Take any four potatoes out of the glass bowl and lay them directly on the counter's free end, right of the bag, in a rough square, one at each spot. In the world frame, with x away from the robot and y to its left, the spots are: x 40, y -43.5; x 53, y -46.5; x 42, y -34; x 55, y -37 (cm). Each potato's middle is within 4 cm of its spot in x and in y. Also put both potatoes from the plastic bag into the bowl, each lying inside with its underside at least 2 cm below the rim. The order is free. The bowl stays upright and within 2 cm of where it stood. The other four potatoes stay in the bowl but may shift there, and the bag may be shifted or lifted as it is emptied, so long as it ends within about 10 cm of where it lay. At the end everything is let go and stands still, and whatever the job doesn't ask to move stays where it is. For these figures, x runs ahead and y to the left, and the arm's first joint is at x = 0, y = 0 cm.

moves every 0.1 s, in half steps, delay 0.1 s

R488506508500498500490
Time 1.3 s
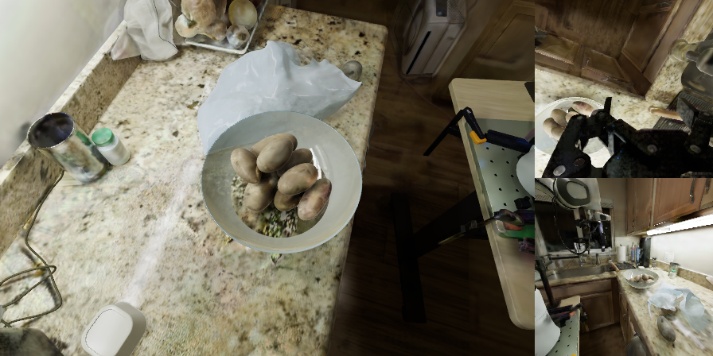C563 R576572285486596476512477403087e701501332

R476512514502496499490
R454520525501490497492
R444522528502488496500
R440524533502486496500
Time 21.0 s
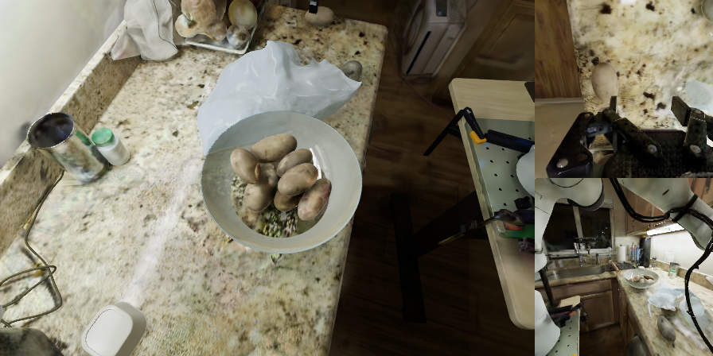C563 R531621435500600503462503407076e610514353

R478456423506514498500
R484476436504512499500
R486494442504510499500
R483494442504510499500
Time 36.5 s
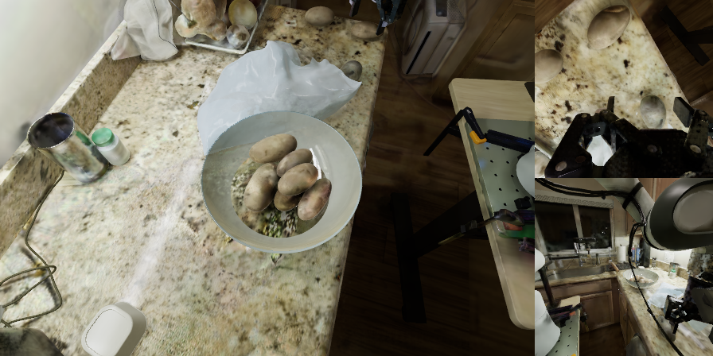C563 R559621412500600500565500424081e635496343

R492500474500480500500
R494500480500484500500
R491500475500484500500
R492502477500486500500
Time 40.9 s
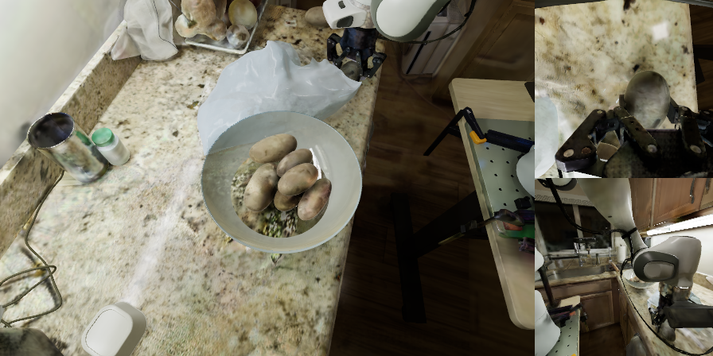C563 R552645395500600500583500444055e623501342

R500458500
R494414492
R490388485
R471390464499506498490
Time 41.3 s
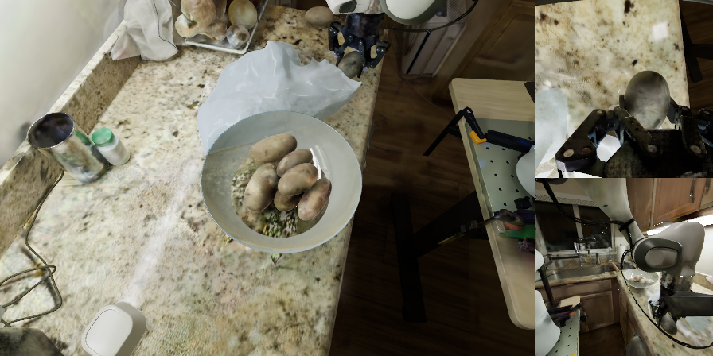C563 R551634394500600500583500444055e628499341

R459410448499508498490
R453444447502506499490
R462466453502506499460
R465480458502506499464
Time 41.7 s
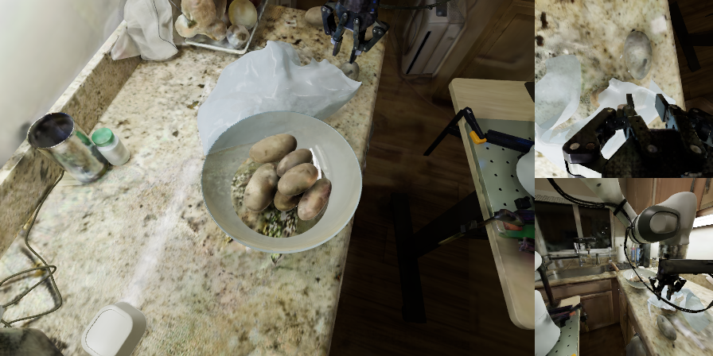C563 R541617383500600500580500440030e636495336

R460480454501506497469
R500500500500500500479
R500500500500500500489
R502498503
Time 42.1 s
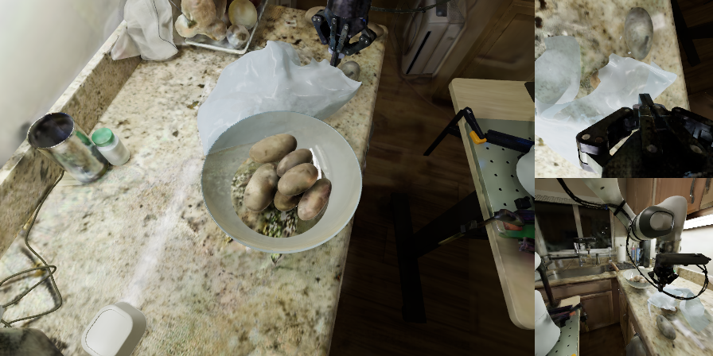C563 R538616378501600500579499439001e635495335

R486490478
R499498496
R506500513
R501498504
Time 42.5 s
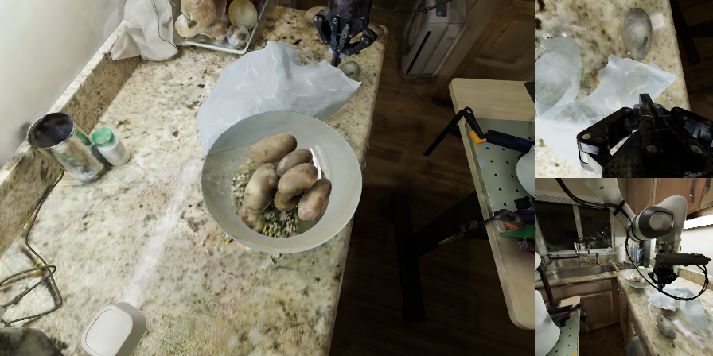C563 R537615378500600500579500438000e635495335

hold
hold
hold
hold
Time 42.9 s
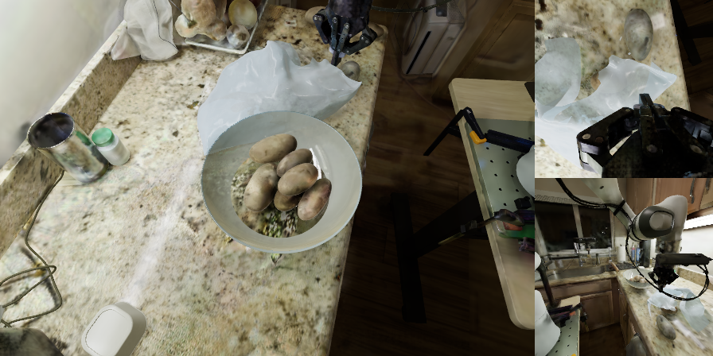C563 R537615377500600500579500438000e635495335

hold
hold
R506504506500498500540
R510510512500498500540
R520520523500496500540
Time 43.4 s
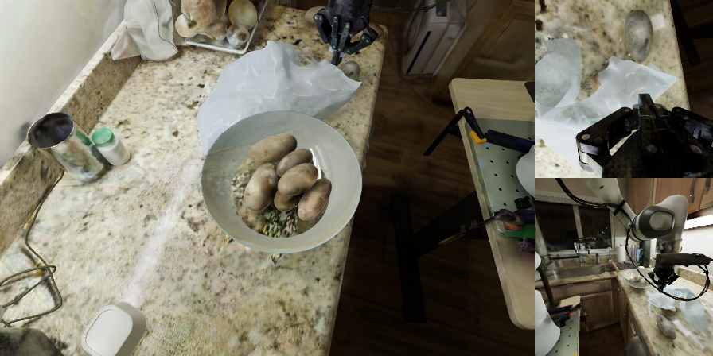C563 R538616378500600500579500439011e635495336

R523526528500492500540
R528532534500490500540
R527532537498490501540
R527534537498490501540
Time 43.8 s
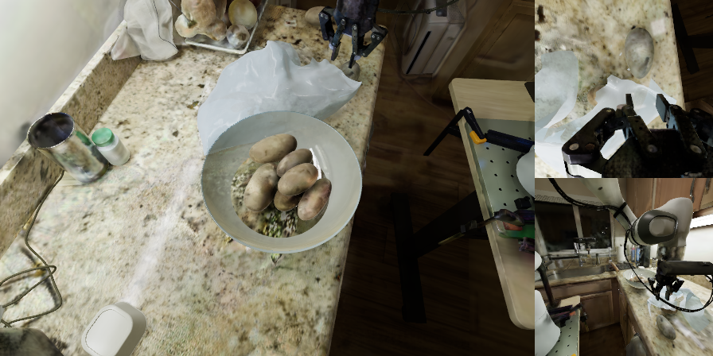C563 R543621384501600500583499444042e635496337

R526536536499488503533
R525542531501488502525
R524544529498490501516
R518548524498490501507
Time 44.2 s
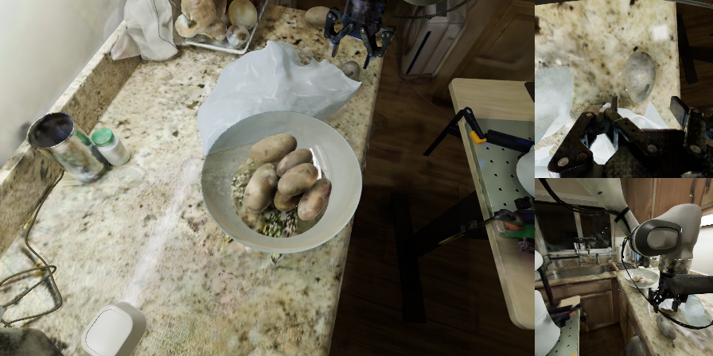C563 R549629392500600500587500451077e633497339

R510546519498492501500
R506532508
R499526503
R497524499
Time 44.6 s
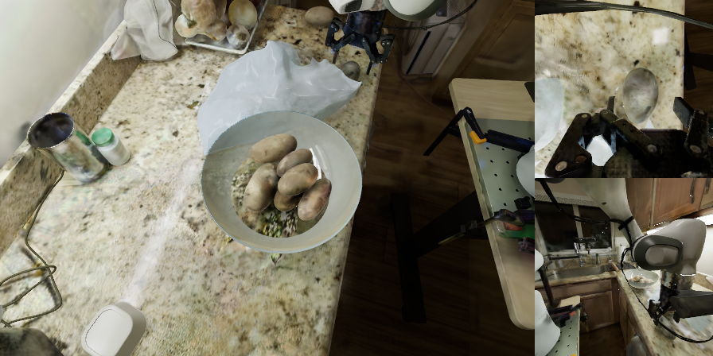C563 R552637395500600500589500455080e627499341

R498532501
R498522501
R497514499
R499512498
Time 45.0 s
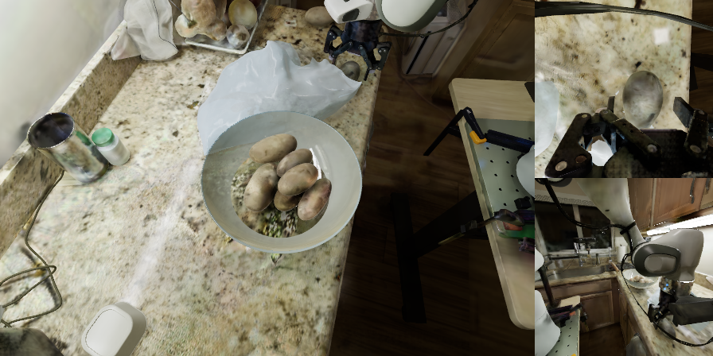C563 R552641395500600500589500455080e625501342

R500518500
R498518501
R498514501
R497512499
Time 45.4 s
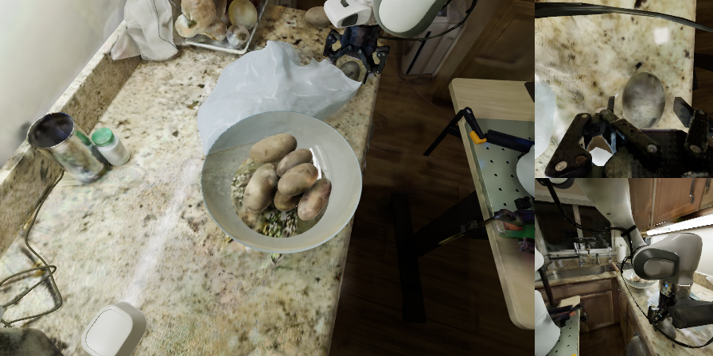C563 R552644395500600500589500455080e623502342

R498510501500500500460
R497506499500500500460
R497502499500500500460
R498502501500500500460
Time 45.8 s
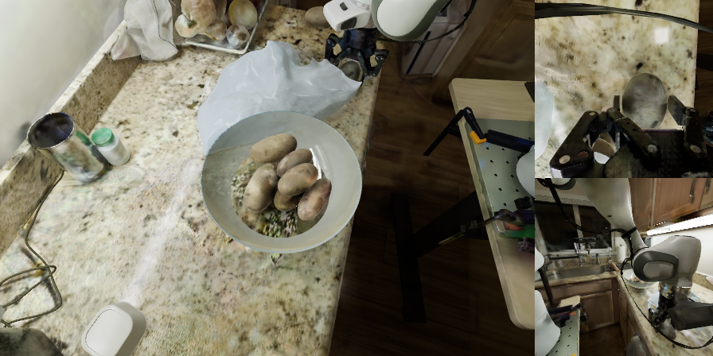C563 R552645395500600500589500455064e622502343

R500502500500500500460
R500502500500500500460
R500502500500500500460
R500482500500500500460
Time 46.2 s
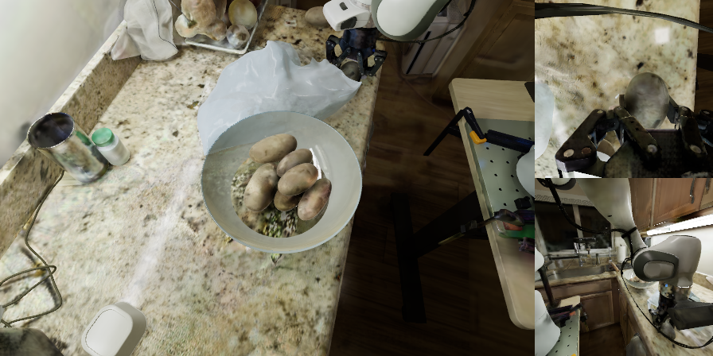C563 R552645395500600500589500455054e624501342

R500460500
R493412493
R488382486500504500490
R471386459500510500490
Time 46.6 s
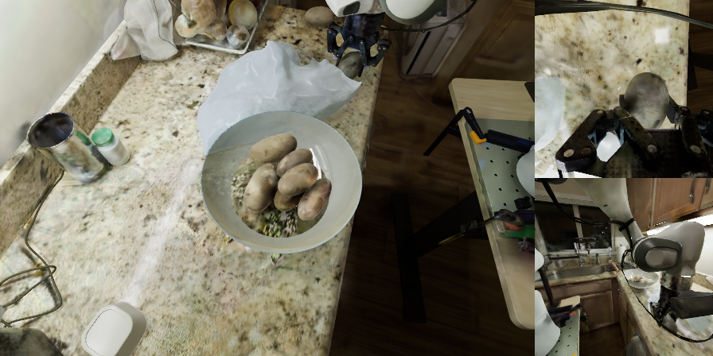C563 R550630394500600500589500454054e629498340

R458410444499512498490
R451446441499512498490
R456462452500510500490
R461476456500510500490
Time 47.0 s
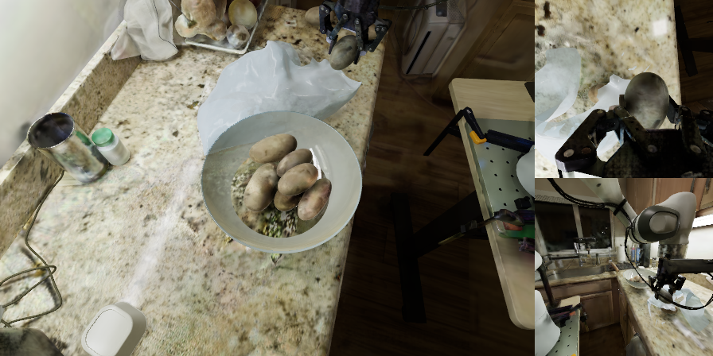C563 R541617383500600499585500447054e636495337

R460480450502510499490
R455484446502510499490
R455488450500510500490
R456492452500510500490
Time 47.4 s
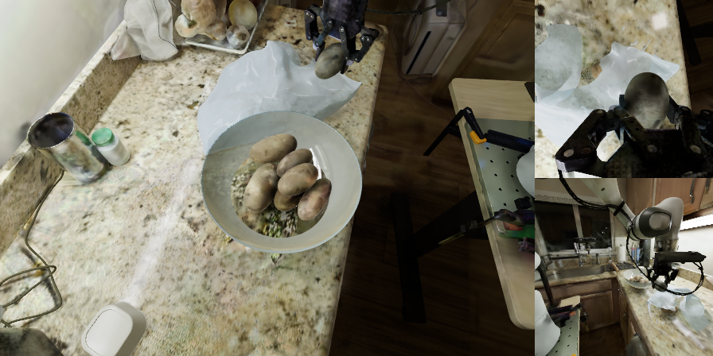C563 R531614371500600500580500440054e633496334

R454494449500512500490
R452496445499512498490
R453496447499510498490
R454494452500510500490
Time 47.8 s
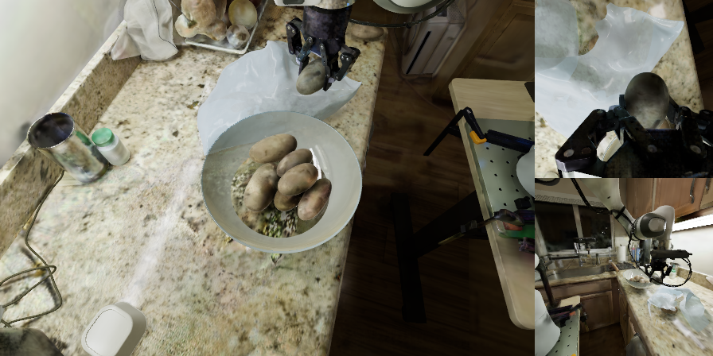C563 R522614360500600500575500433054e627498332

R456494448500512500490
R456496448500512500490
R454496449500510500490
R454496449498510501490
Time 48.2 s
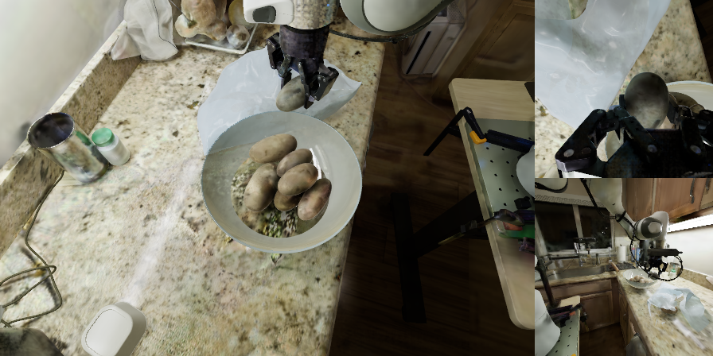C563 R512614349500600501569501427054e621501330

R455494446497512499490
R454494449499510498490
R452496450502510499490
R453502447500510500490
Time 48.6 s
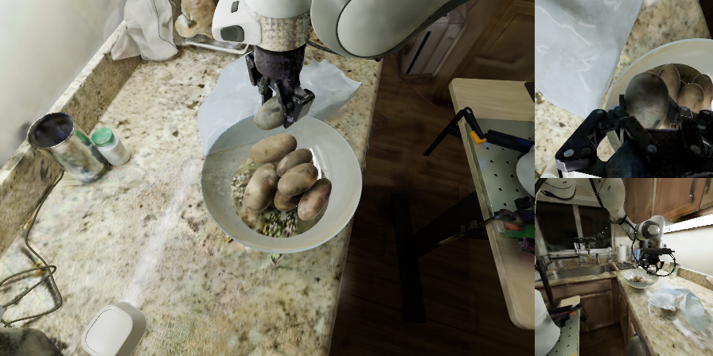C563 R504614339500600500563500423054e615505328

R454506449500508500490
R455510450500508500490
R455514450500508500490
R461524456500508500490
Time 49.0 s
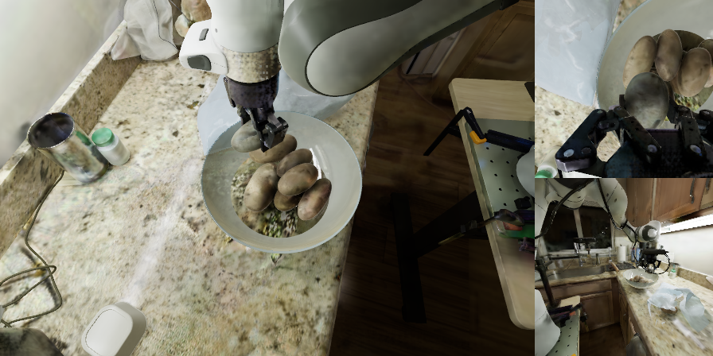C563 R493618327500600500558500418054e607511324

R467532464500508500490
R481518482
R488518489
R493520493
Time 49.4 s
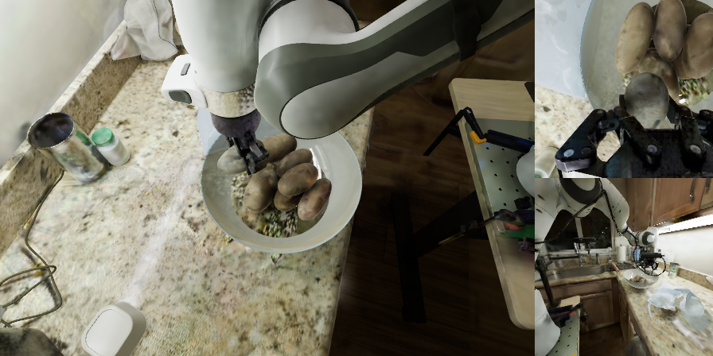C563 R489623322500600500555500416054e601517322

R492526491
R494524494
R496512498
R497510499
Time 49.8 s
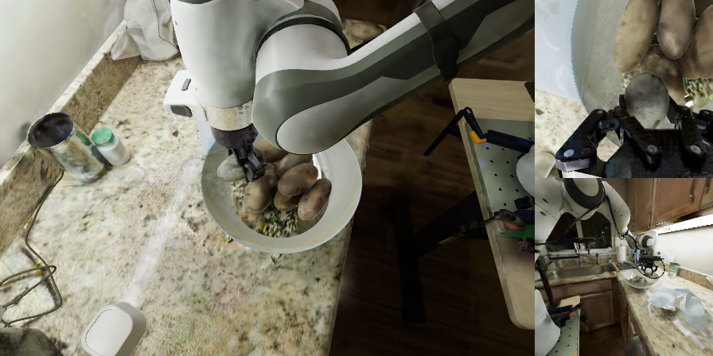C563 R488629321500600500555500416054e600519322

R497508499
R499508498
R499506498
R499510498
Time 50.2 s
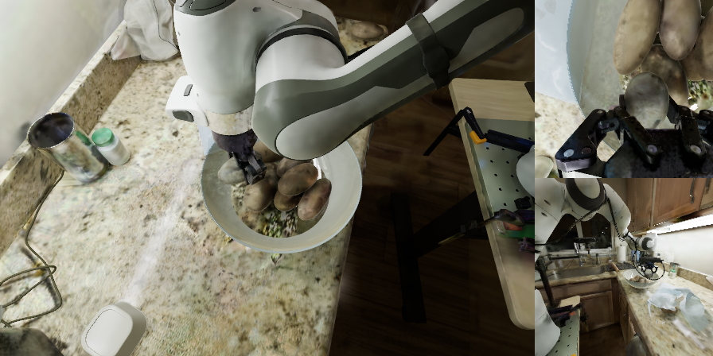C563 R488632321500600500555500416054e599520322

R497508499
R499504498
hold
R499496498
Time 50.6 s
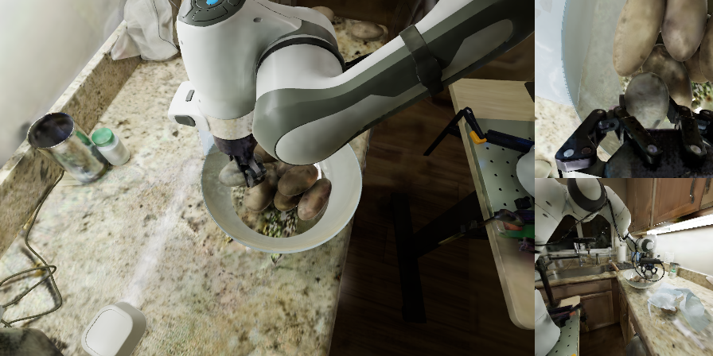C563 R488634321500600501555500416054e598521322

R499496498
R499496498
R500496500
hold
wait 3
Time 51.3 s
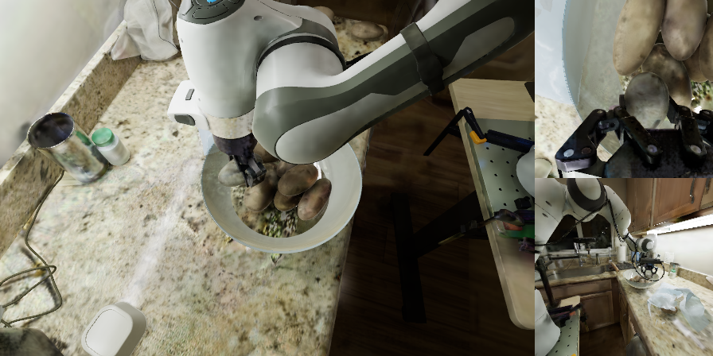C563 R488634321500600500555500416054e598520322

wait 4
R500498500500500500514
R500498500500500500514
R500498500500500500514
R500498500500500500509
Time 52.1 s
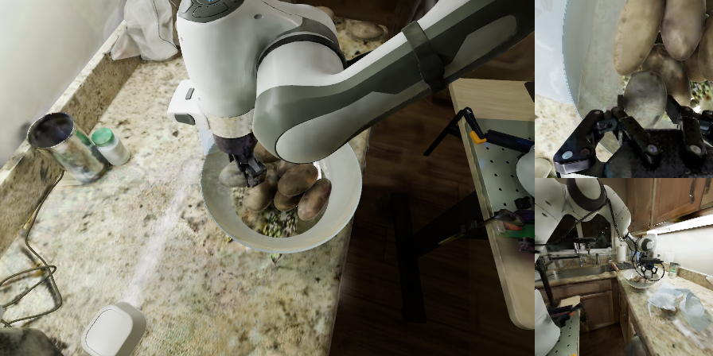C563 R488633321500600500555500416063e599520322

R500478500
R500456500
R526428488508500497500
R551418479518500495500
